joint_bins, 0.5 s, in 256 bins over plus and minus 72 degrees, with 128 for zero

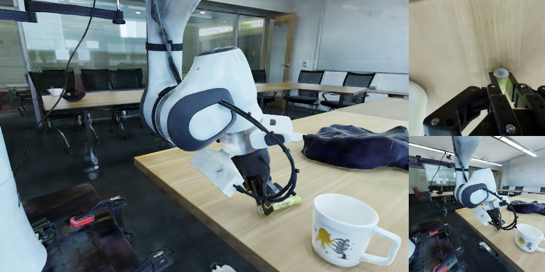R joints -12 26 -3 -154 -6 202 2, 466 -113 21, 36 -9 -93, 22 98 0, 17. Camera 74 -387 322, 60 75 -29, 78 -62 1

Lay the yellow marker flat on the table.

128 128 128 128 128 128 128 0
